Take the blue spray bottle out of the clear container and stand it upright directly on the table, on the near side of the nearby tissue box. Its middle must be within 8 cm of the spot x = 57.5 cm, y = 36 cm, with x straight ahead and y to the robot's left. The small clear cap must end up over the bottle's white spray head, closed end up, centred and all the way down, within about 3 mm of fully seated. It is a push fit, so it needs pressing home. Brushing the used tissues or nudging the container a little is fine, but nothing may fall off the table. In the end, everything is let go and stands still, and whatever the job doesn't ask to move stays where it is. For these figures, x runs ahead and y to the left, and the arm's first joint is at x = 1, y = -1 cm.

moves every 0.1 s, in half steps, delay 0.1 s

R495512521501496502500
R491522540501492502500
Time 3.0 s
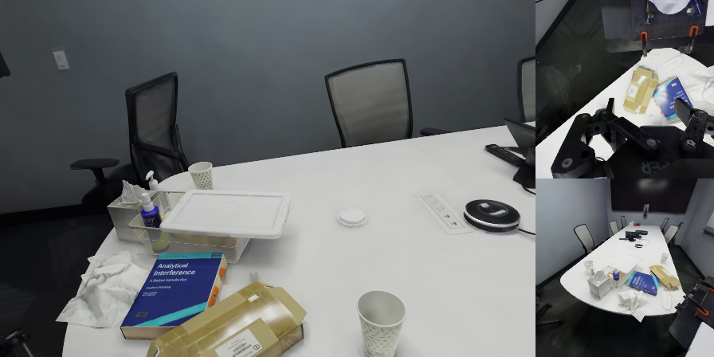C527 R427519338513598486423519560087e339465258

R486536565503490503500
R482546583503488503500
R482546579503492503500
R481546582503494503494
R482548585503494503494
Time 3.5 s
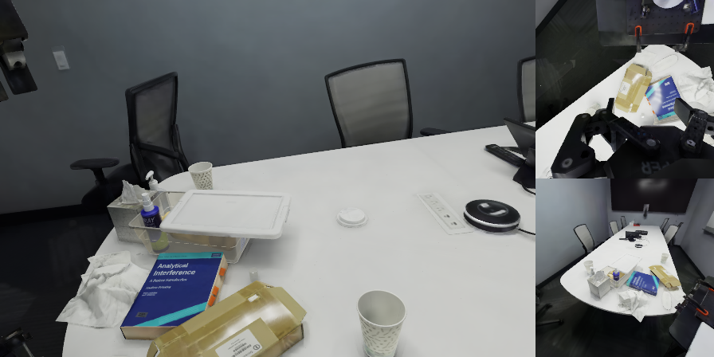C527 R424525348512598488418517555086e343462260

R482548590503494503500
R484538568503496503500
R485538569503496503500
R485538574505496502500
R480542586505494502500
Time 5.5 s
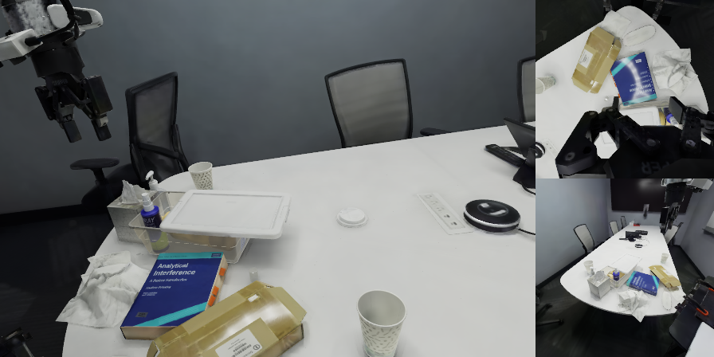C527 R413554397509599492409511540075e366449295

R480540590504496505500
R485532574
R483534576503496503494
R484536583503496503494
R481540592503494503500
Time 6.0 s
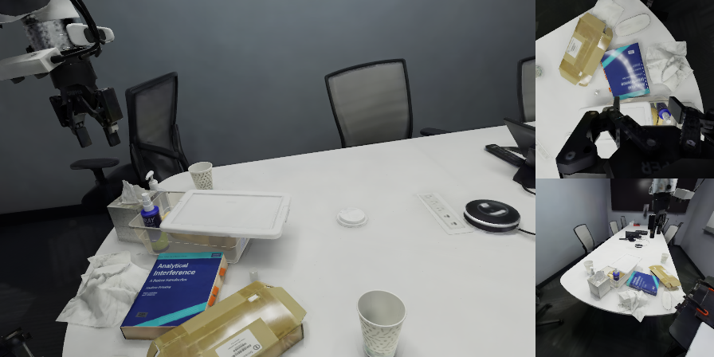C527 R410561410507600494407509537071e371450306

R485532574
R488536577503496503500
R489538581503496501500
R486542590504494500500
R491532574
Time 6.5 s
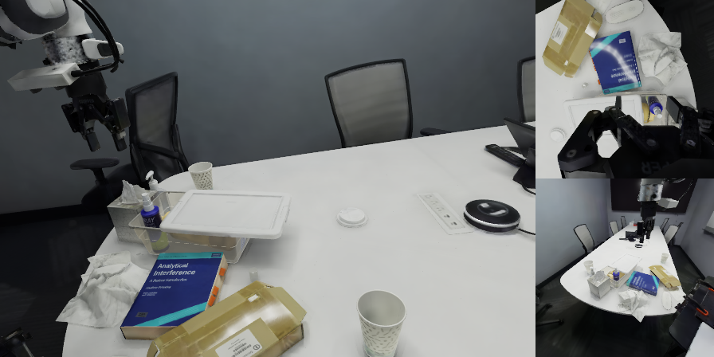C527 R406568422505600495406506533069e376453318

R490536576503496501500
R489538581503496501500
R488542590503494501500
R491534574
R492542576502494499495
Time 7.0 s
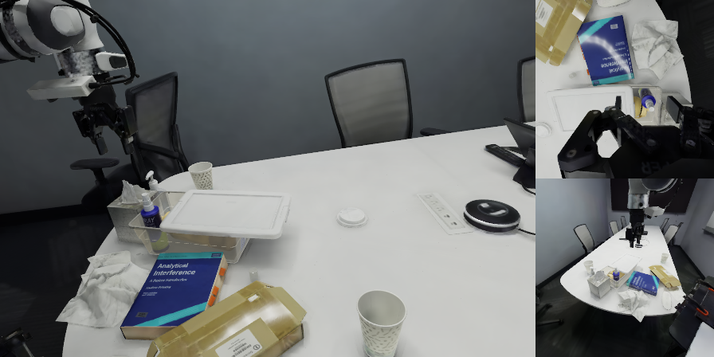C527 R403575434503600496404504529069e380457329

R490546578504494499495
R487552586504494499500
R489542570
R491548569503496501500
R492554571504494500500
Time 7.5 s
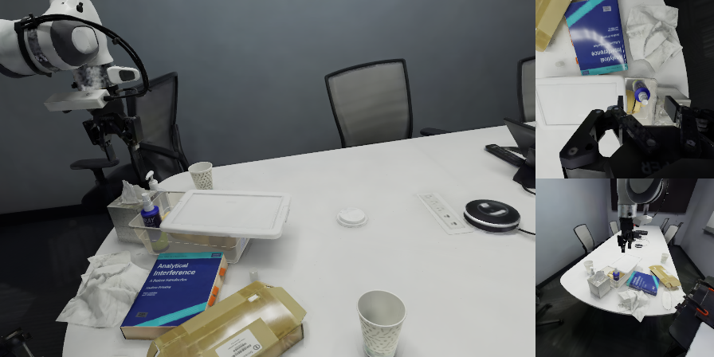C527 R400584445502600497403503525064e384464340

R492560576504494500500
R493550562504494500500
R495550555503494501500
R498544546503494501500
R499540543504492499500
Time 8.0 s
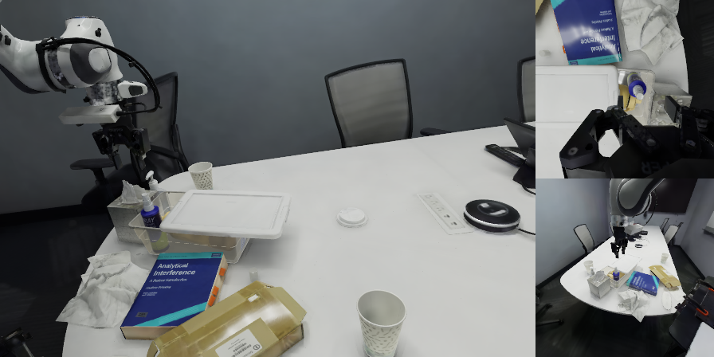C527 R398593454501600497403501522064e386472349

R499536539504492499500
R499526532504492499500
R499522526504494499494
R500518523504496499494
R501516521
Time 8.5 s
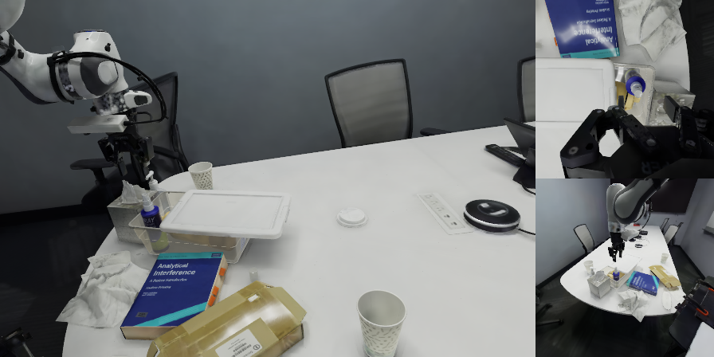C527 R398600459500600498402501520060e387477354

R502516518
R502518518
R502518518
R502512516
R503508514
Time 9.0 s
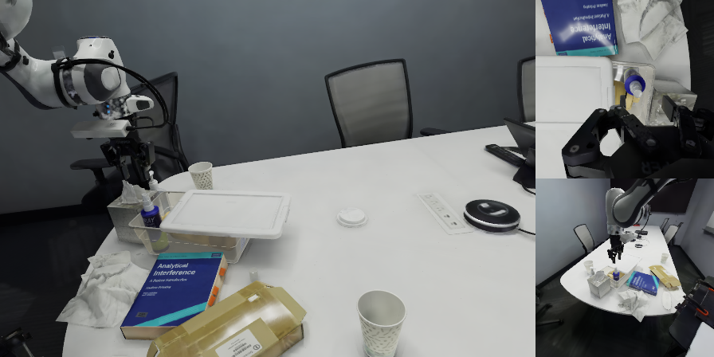C527 R397603460500600498402500520058e388479356

R505502513
R504500511
R504498511
R503500509
R505500507
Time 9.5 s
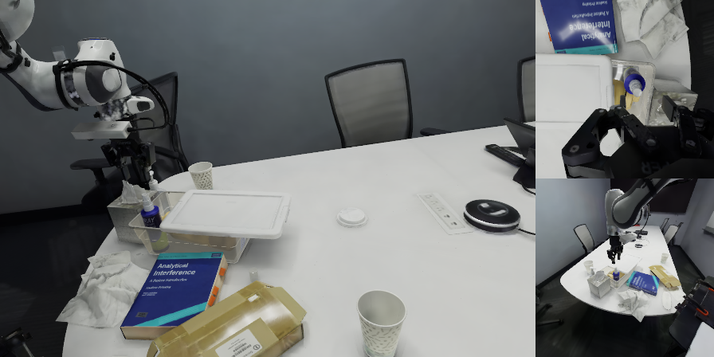C527 R397603461500600499402500520058e388480357

R504500505
R503500503
hold
hold
hold
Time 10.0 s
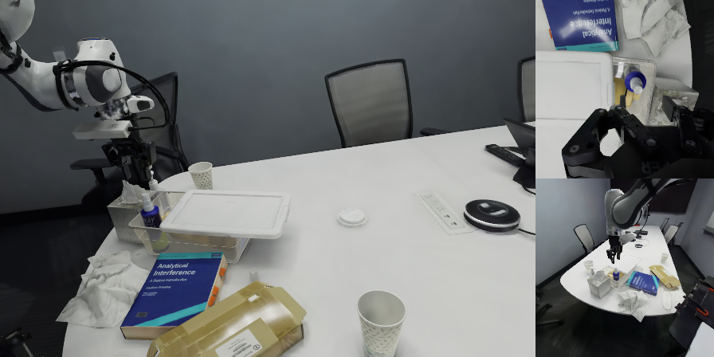C527 R398603462501600500402501519058e388480357

hold
R500528500
R500554500
R500580500
R501588502
R501580504
R500556506
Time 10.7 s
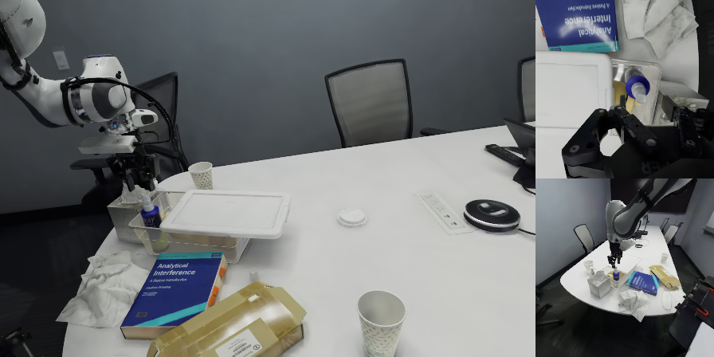C527 R398614461501600499402501518058e388485360

R500542506
R500532506
R500528504
R500526504
R501522504
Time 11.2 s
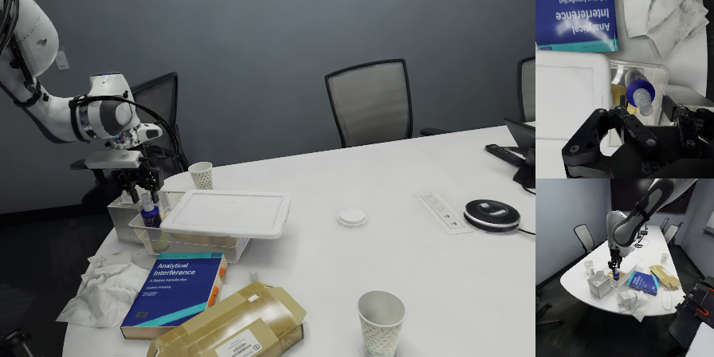C527 R398623462501600499402501518058e389490363

R501516504
R501514502
R501516502
R499518503
R499514503
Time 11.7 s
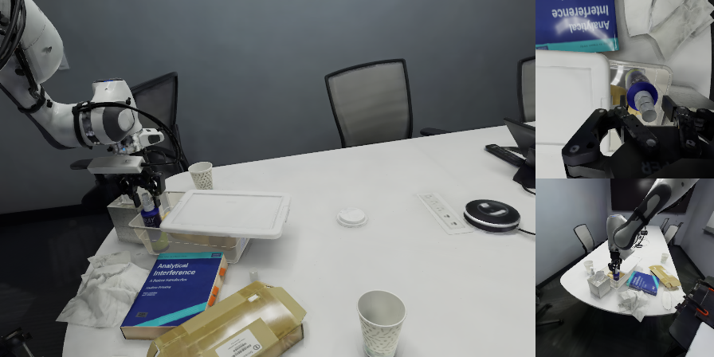C527 R398626462501600499402501518058e389492365

R499510503
R501504502
hold
hold
hold
hold
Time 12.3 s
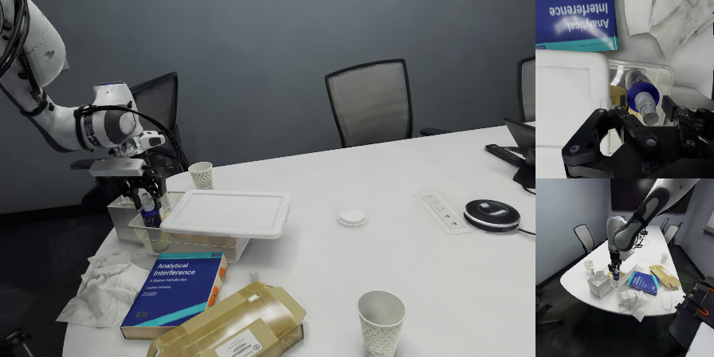C527 R398628462501600500402501518058e390493365

hold
R497500499500500500460
R497500499500500500460
R497500499500500500460
R499500498500500500460
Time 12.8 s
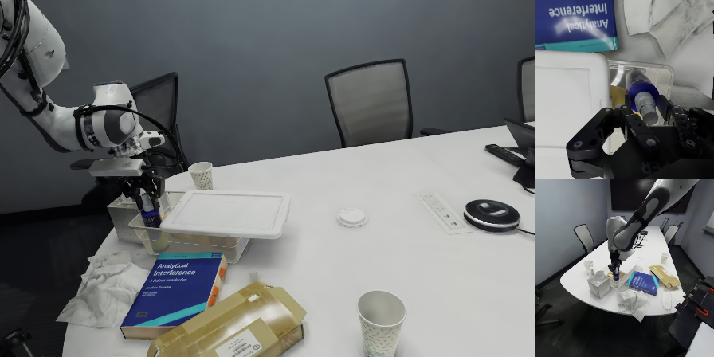C527 R398628462501600500402501519040e389493365

R499500498500500500464
R501502497498500501472
R501502497498500501472
R501502497498500501473
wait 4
R501476497
R501452497
R501412497
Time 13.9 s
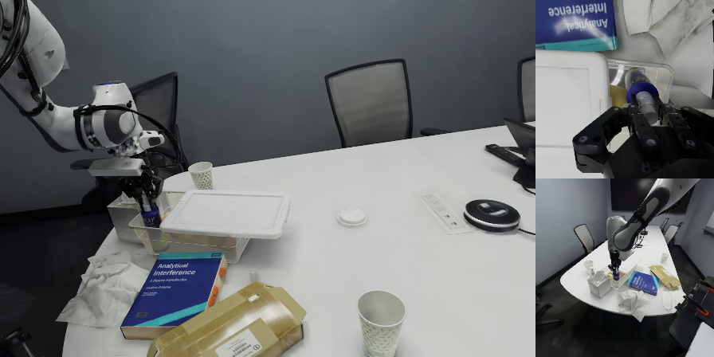C527 R398627463501600500402501519027e389493365

R499374498
R496336495
R492316490
R489356487
R465368481
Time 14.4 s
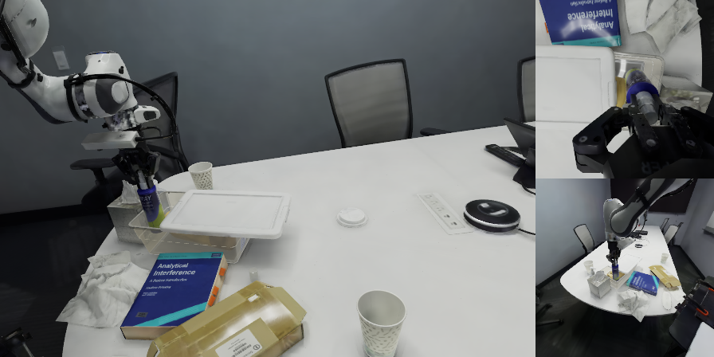C527 R400608465503600499402503520027e388485360

R440378475
R414408474500496504490
R397432476
R390456474
R414472474
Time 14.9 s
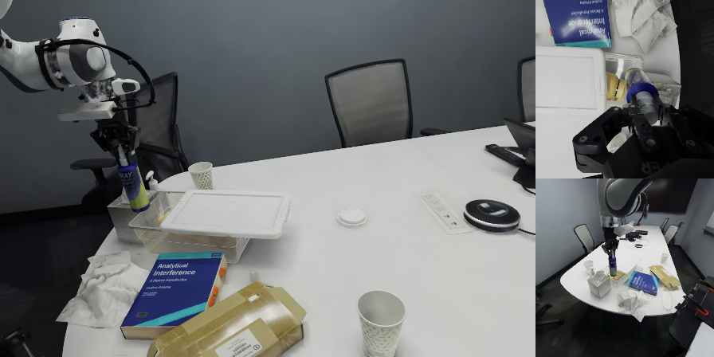C527 R389592465502600500402502518027e384477355

R416480475
R417482477
R408482481
R424480483
R437504485
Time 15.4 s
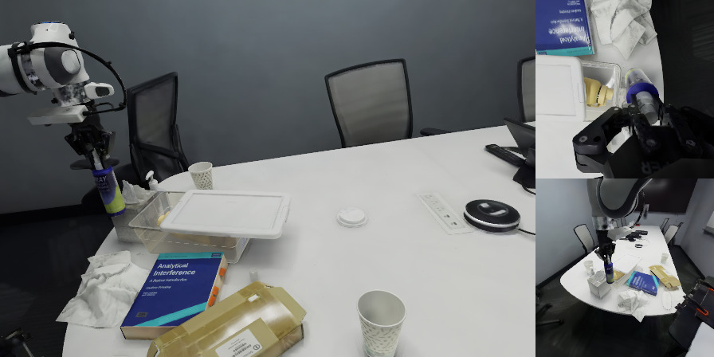C527 R373593463502600498402502518027e379476355

R450528486
R453550489
R466542495
R479554501
R491562505
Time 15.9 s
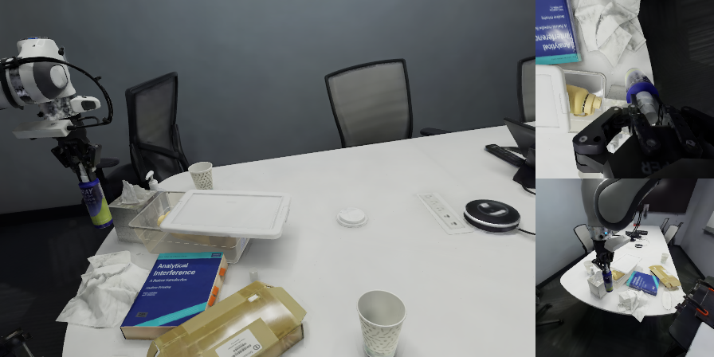C527 R363601460501600497402502518027e376478357

R498574507506500500490
R498558507
R496560508
R495554508
R495548510506500500490
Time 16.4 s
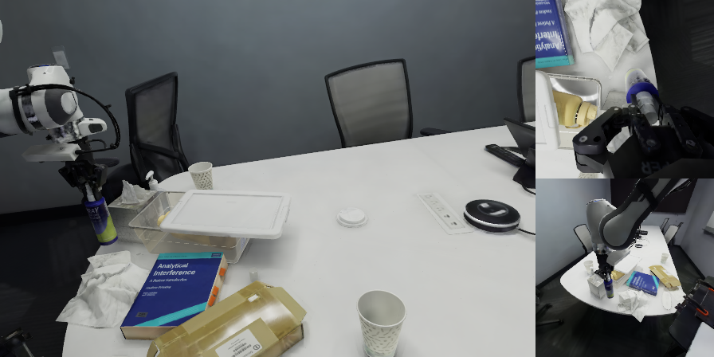C527 R363615460501600497402501518027e377484362

R494536513506500500490
R497528514506500500490
R496520518506500498490
R496516518506500498490
R496512518506500498490
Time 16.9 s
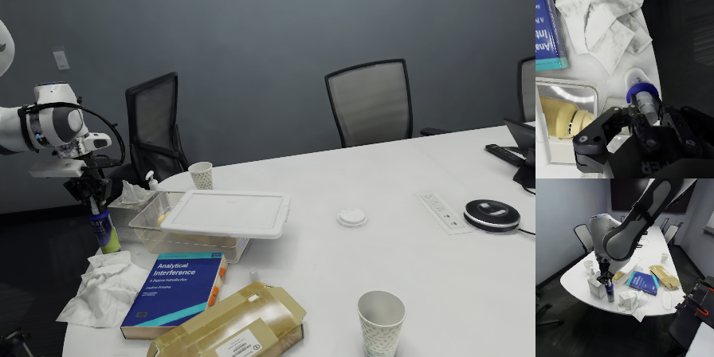C527 R363625459500600496402501518027e377489365

R495510517506500500490
R495504517506500500490
R497502516506500500490
R497502516506500498490
R497508514506500498490
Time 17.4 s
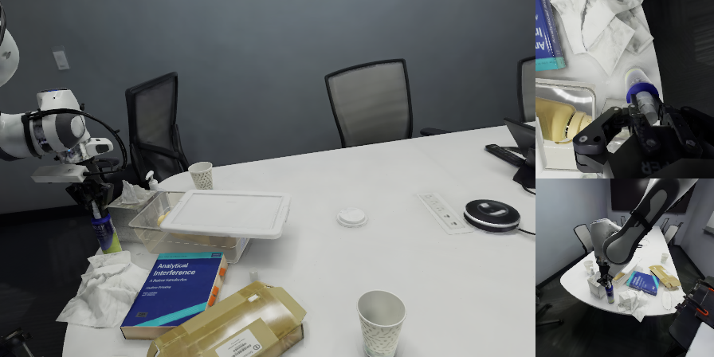C527 R363628459500600497402501519027e377491367

R497508514506500498490
R497508514506500500490
R499508513
R499508513
R499508513
R498508511
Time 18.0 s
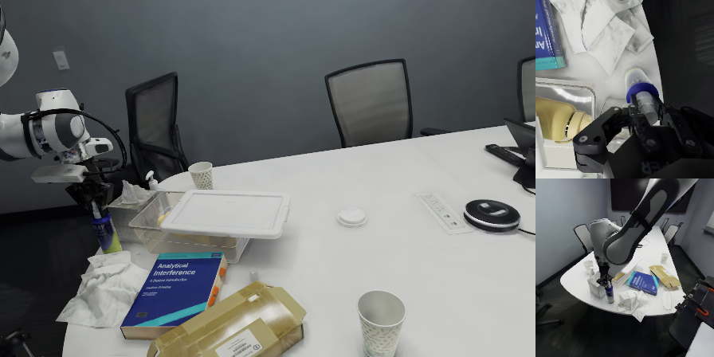C527 R363628460501600497402501519027e376491367

R497508510
R496508506
R497508503
R496508501
R496508501
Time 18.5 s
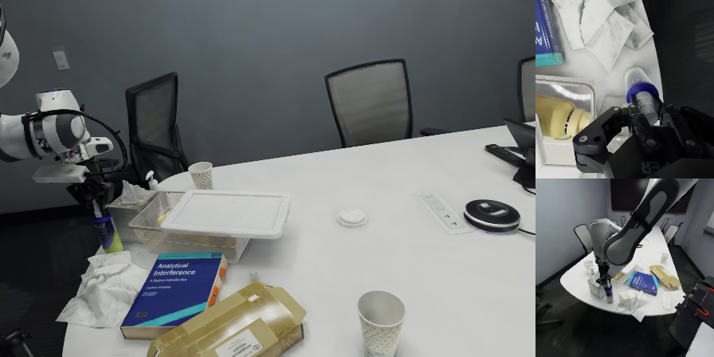C527 R363628461501600499402501519027e376491367

R496506501
R496506501500500500527
R496506501500500500527
R496506501500500500527
R498504501500500500519
R499500498500500500510
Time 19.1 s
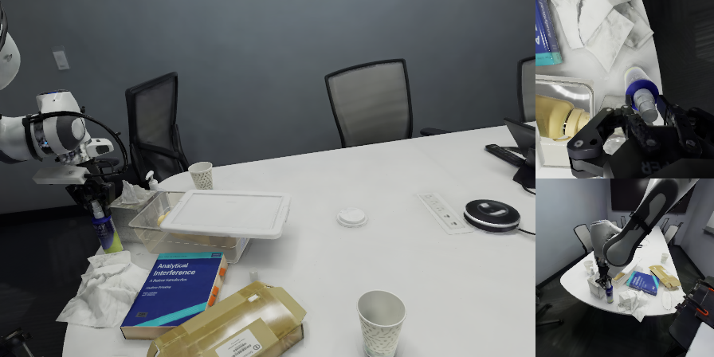C527 R363629461501600499402501519047e376492367

R499494498
R500492500
R500492500
R500492500
R499492498
R499492498
R500494496
R500494496
R500470496
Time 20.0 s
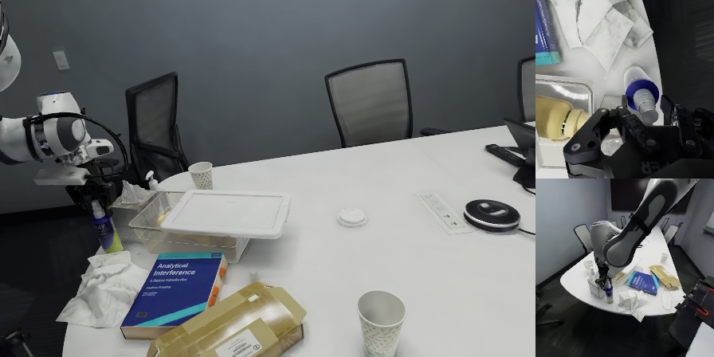C527 R363629462501600500402501519053e376492367

R500446496
R499410492
R499384485
R527384462496500500500
R558394443498502501500
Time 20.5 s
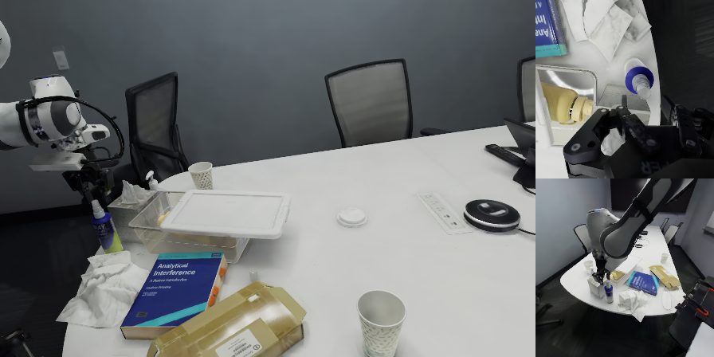C527 R364618465502600502402502518053e376486364

R580436428499500503500
R590472420500498504500
R587498423501498504500
R558508443502496506500
R553510447504496505500
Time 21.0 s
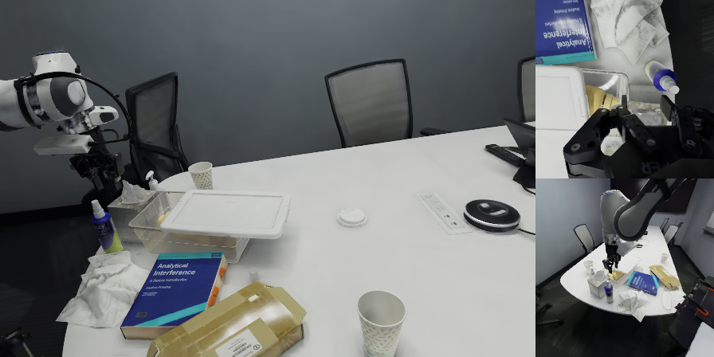C527 R379607456504600503402503521053e380476355

R557508451506496504500
R569506449506496504500
R558504455505496502500
R562502454505496502500
R564502453507496502500
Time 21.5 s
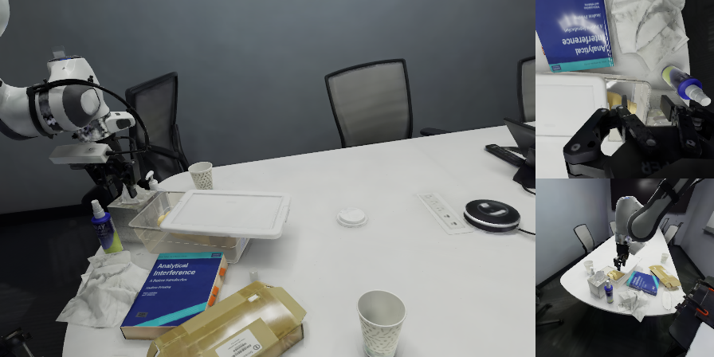C527 R392610449504600506402503521053e385473351

R571504450507496502500
R559502457505496502500
R561504456505496502500
R563504458507494502500
R573504454507494502500
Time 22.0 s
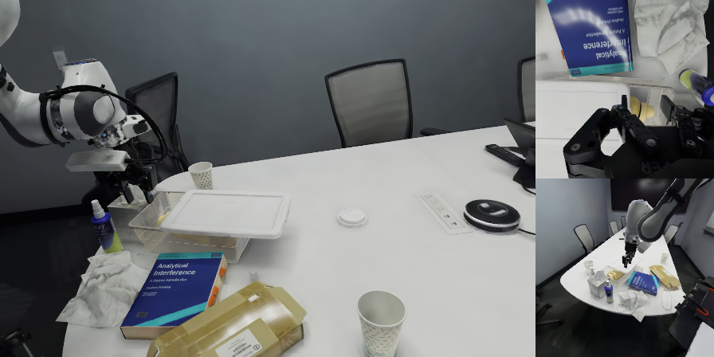C527 R405611442505599509402503521053e389471347

R558504462505496502500
R562502460505496502500
R564502459507496502500
R571504455509496501500
R556504462507496502500
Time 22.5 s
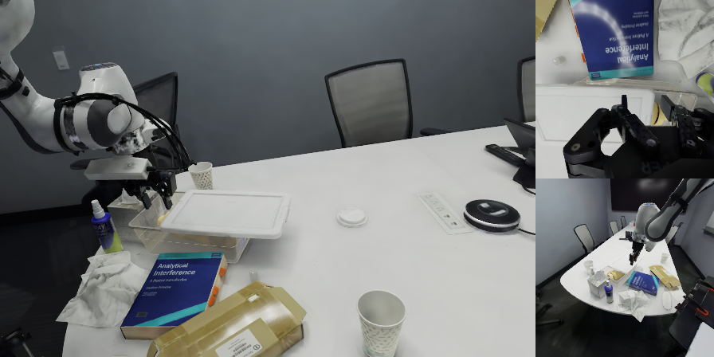C527 R419612435505599513402503520053e395470344

R560504461507496502500
R562504460507496502500
R570504457507496502500
R553502465507496502500
R556504467508496504500
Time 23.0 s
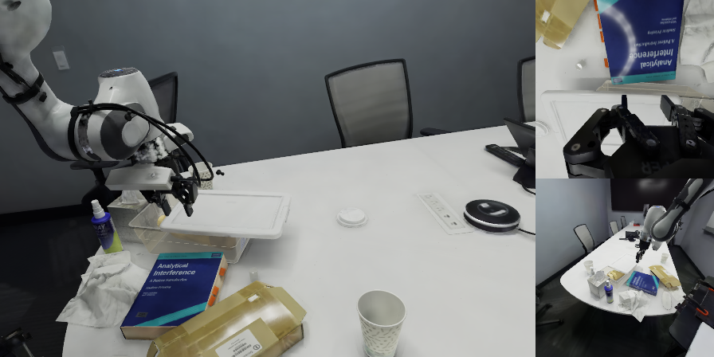C527 R433614428506599516402503521053e400470340

R559506468508496504500
R568508464510496503500
R555508471507496502500
R558514472509496501495
R561518473509496501495
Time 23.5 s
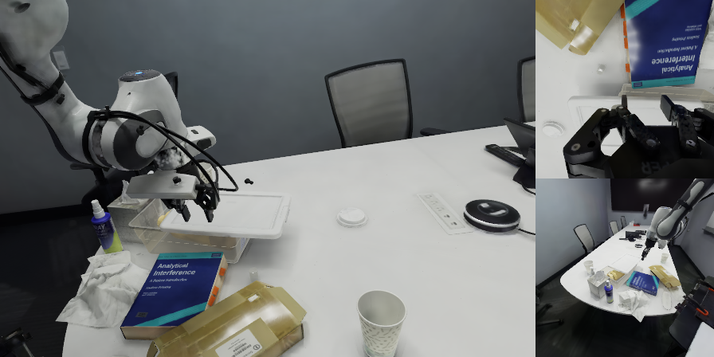C527 R446614420507598519402503521053e406470335

R569522473510496503500
R556522479508496504500
R559536487510496503500
R559550498511496502500
R565564502511496502500
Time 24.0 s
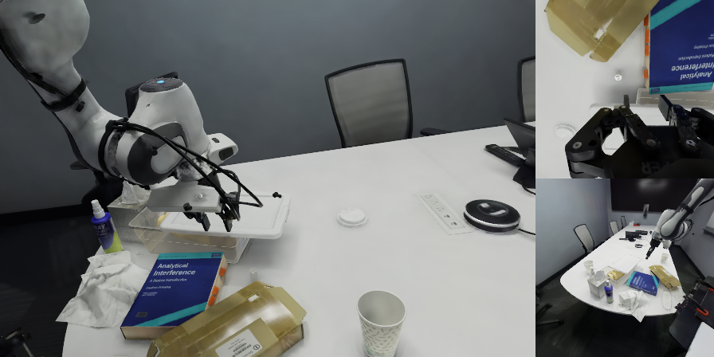C527 R457617413507597522402503520048e413473331

R551556507510496503500
R542570516507496502500
R534580528507496502500
R530588534506496500500
R527576528
